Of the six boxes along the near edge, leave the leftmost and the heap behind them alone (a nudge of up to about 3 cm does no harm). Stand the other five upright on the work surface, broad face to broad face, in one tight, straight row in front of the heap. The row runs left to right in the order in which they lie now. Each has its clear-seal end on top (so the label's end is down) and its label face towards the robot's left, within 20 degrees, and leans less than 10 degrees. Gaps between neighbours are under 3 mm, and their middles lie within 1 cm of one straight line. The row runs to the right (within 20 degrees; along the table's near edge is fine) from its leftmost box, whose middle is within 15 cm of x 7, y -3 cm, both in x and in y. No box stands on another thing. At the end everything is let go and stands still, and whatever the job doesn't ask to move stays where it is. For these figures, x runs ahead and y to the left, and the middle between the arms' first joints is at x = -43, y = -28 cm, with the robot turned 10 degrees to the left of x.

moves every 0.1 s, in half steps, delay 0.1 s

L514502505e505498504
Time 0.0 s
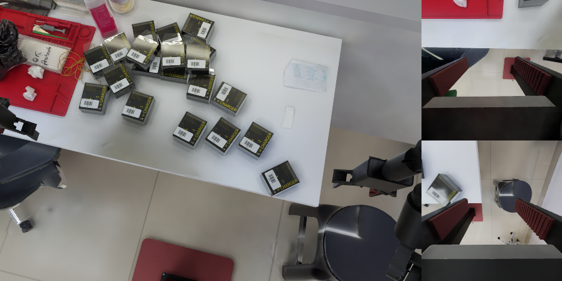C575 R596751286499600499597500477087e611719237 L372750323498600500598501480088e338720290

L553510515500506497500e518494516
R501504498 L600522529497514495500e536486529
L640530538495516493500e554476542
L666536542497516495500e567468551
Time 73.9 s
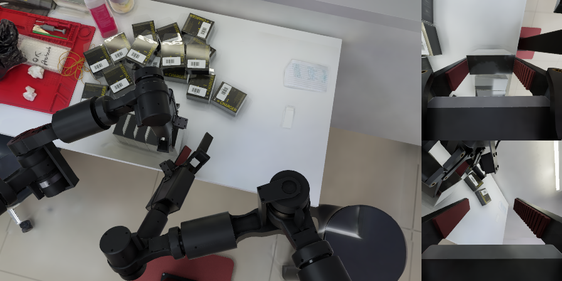C575 R496737317534544583561423516084e538679265 L475764325502600497481497402073e403701300

R507500498 L486518501505508504500e485502508
R507500498 L487512502e484498510
R507498498 L485508505
R508498499 L485506505
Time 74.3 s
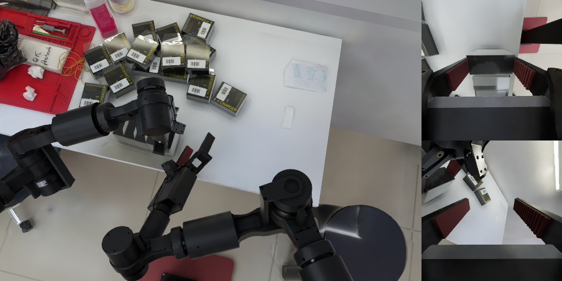C575 R497737316534544583561423516084e539678265 L472767325499600500475499403073e401702300

R508498499 L485504505
R506498500 L483502504
R506498500 L489508504
R507498498 L493514502
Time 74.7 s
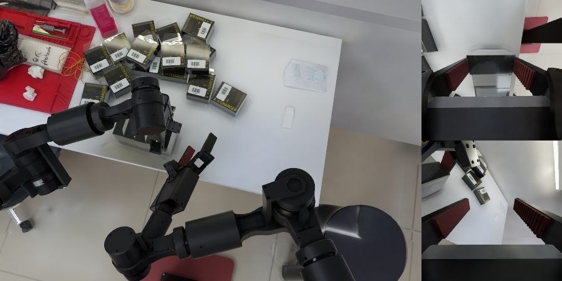C575 R498737316534544583561423516084e540678266 L469768326500600500475500403073e399703301

R507498498 L497512500500500500514
R506498500 L499506502500500500512
R506498500 L499502502500500500510
R507498498e510508501
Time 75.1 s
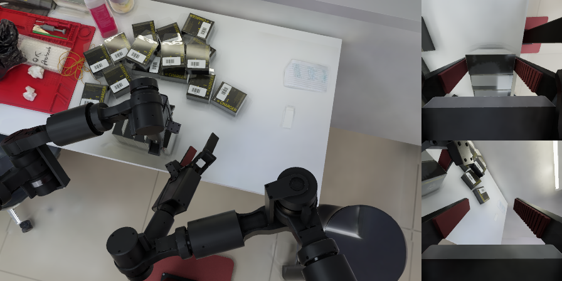C575 R499736316534544583561423516084e542678266 L469770326500600500475500403082e398704301

R515492498e517506505 L500490500
R521488497 L500478500
R524486497 L500472500e499482513
R524484497 L500472500e499480513
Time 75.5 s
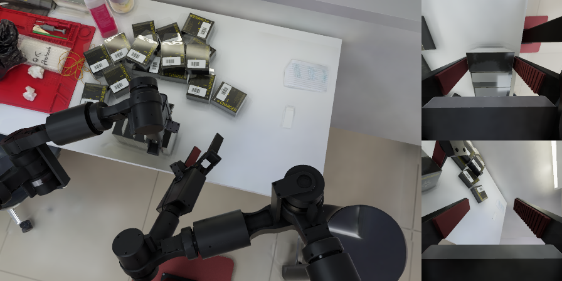C575 R503735315534544583561423516084e544678267 L468768326500600499475499403083e398703301

R524484497 L499472502
R524484497 L499472502
R514492499 L502484501
R504498501 L502494501
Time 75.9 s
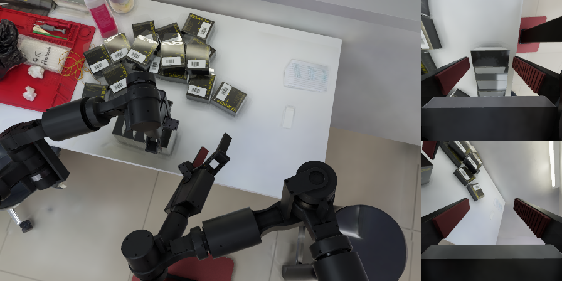C575 R508732315535544583561422516084e548677268 L468762326500600500475500403083e398700303

hold
hold
L502460501e509478508
L502382501e525440520
L502364501e528430522
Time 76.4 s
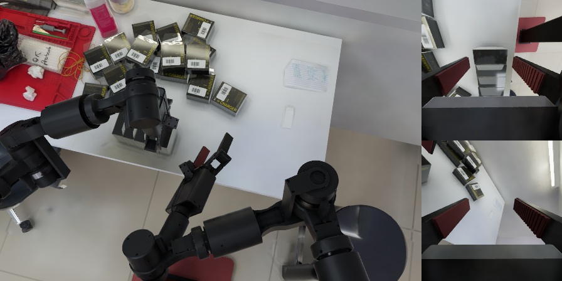C575 R508732315535544583561422516084e549677269 L468755326499600499475499403083e399697304

L504426501e515460510
L503482500
hold
hold
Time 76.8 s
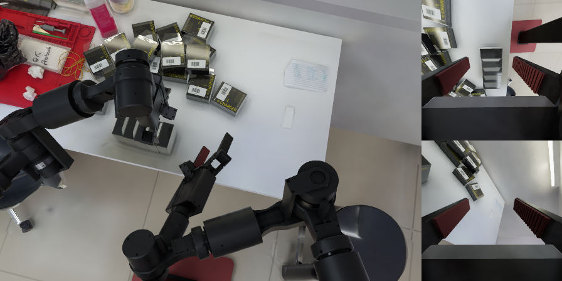C575 R508732315535544583561422516084e549677269 L469741326501600500475500403083e402689307

hold
hold
hold
hold
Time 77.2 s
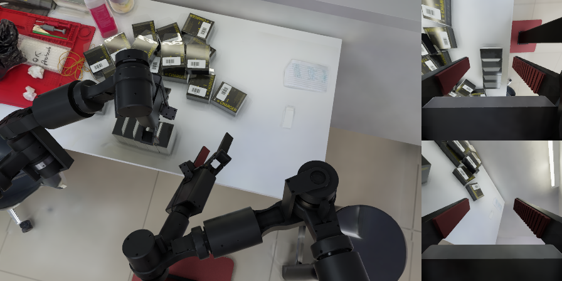C575 R508731315535544583561422516084e549677269 L469741326501600500475500403083e402689307

hold
hold
hold
hold
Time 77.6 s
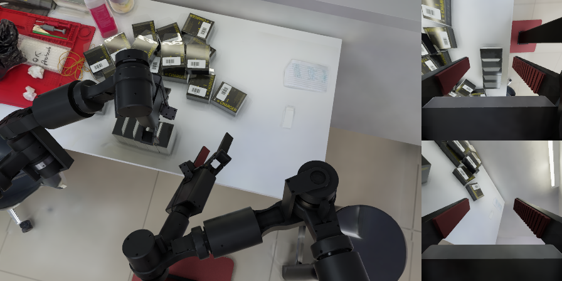C575 R508731315535544583561422516084e549677269 L469741326501600500475500403083e402689307

hold
hold
hold
hold
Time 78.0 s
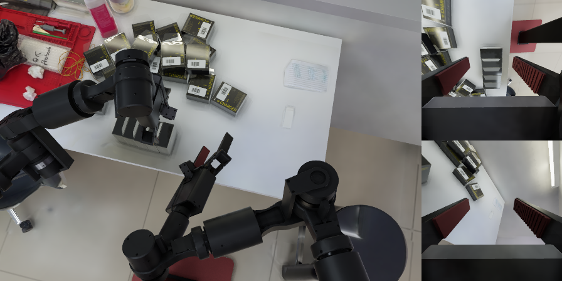C575 R508731315535544583561422516084e549677269 L469741326501600500475500403083e402689307

done
